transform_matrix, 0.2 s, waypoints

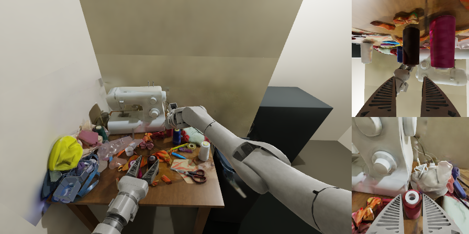R 776 59 97, 71 21 -67, 28 -96 0, 48. L 446 134 149, 97 -23 -12, 23 97 0, 69. Base. Camera 50 23 661, 82 -1 -57, 0 -100 2
right matrix: 0.639 0.284 0.715 0.776 0.189 -0.959 0.212 0.059 0.745 0.000 -0.667 0.097; gripper: 0.048
left matrix: -0.117 0.232 0.966 0.446 0.026 0.973 -0.230 0.134 -0.993 -0.001 -0.120 0.149; gripper: 0.069
base: 0.000 0.000 0.000

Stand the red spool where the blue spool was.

right matrix: 0.639 0.284 0.715 0.777 0.193 -0.959 0.208 0.056 0.744 0.006 -0.668 0.101; gripper: 0.043
left matrix: -0.118 0.230 0.966 0.446 0.025 0.973 -0.229 0.134 -0.993 -0.003 -0.121 0.149; gripper: 0.070
base: 0.000 0.000 -0.001
